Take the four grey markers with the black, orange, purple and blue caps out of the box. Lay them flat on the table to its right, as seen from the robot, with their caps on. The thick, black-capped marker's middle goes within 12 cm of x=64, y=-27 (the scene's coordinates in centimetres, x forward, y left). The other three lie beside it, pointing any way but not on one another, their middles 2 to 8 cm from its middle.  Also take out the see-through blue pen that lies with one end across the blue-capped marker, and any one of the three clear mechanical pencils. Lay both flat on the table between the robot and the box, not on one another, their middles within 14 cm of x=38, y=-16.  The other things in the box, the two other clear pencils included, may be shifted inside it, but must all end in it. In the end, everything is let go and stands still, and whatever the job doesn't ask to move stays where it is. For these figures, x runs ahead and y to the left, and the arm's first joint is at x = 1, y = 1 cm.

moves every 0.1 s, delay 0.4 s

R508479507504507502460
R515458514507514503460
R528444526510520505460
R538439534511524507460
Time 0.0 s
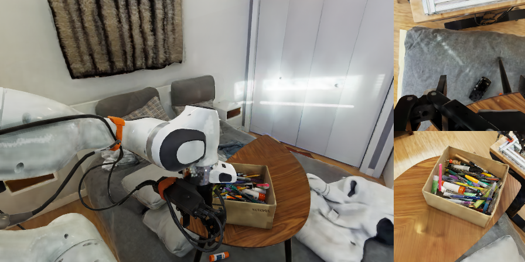C527 R498628340494597477428512568083e412532281

R541451536510523508460
R540463535508521508467
R538472533506518508476
R528481525503514507484
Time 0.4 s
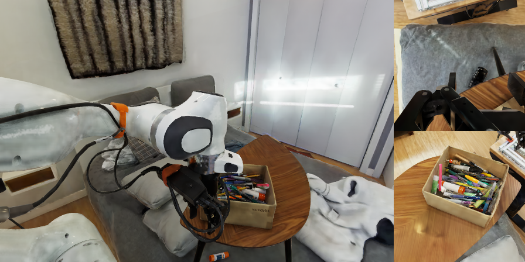C527 R501621343493598483434508574062e412532281

R527483525504513507493
R528483528505514507500
R531481532506516506500
R526483526505513505500
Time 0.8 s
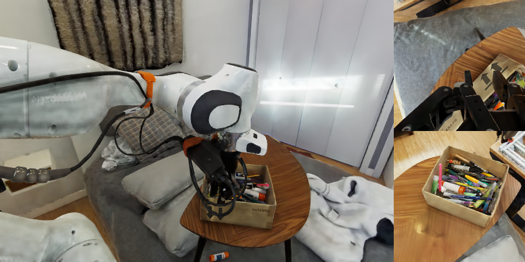C527 R513607355486599498451495587023e422526290

R527486528505513505500
R528489532505514506500
R532490537506516506500
R528492530505513504500
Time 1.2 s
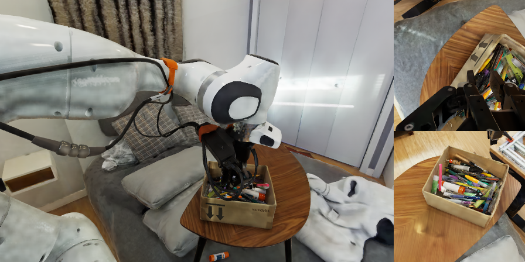C527 R520603363482598505462488592020e430523296

R529497533506513504500
R529500536506514504500
R529502540507515504500
R526502533506512504500
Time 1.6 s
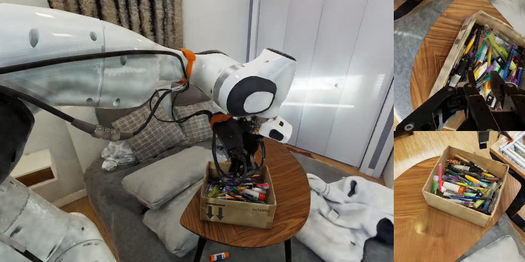C527 R525601371479597512473482595020e436522302

R521505530505511503500
R517506527505510503500
R514506525504510503500
R511505522504509502500
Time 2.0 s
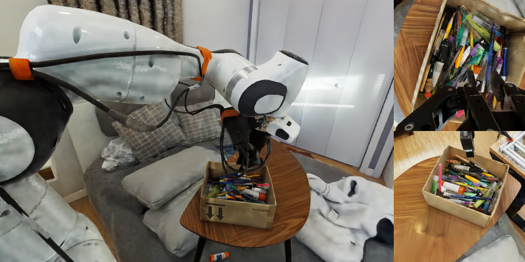C527 R533602382478595522487475596020e444522308

R510504519503508502500
R509503516503506502500
R508502514503506501500
R508501513503505501500
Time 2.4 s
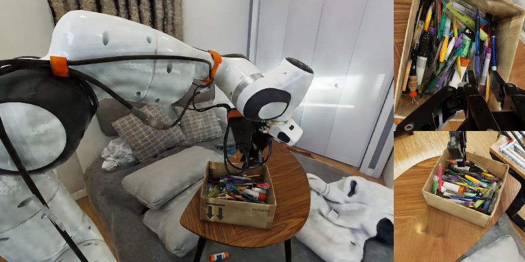C527 R537605389478594527496471596020e448522312

R507501513502505501500
R506501512502505501500
R506500511502505501500
R505499509502504501500
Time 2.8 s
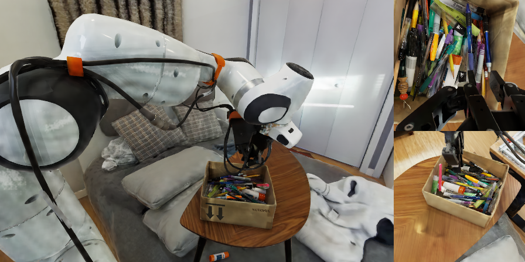C527 R539607393478593530500469595020e450522314

R504498506502503501500
R503497505
R503497505
R503497504
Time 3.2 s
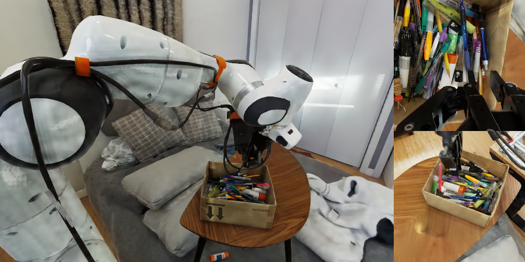C527 R540608395479592532503468595020e451522315

R503498503
R503498502
R502499501
hold
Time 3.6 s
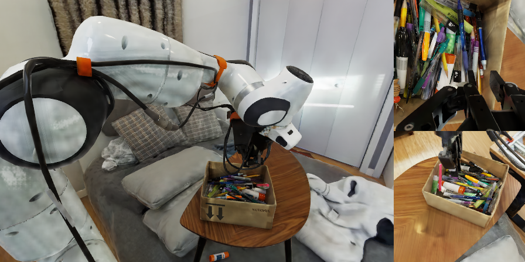C527 R540608396479592533504467594020e451522315

hold
hold
hold
hold
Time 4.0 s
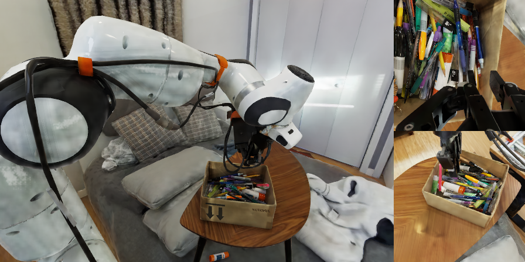C527 R540607396479592534506466594020e451522315

hold
R496513506
R492527511500501500500
R492530512
R489537512
R489536512
R488534511500501500500
R490524507
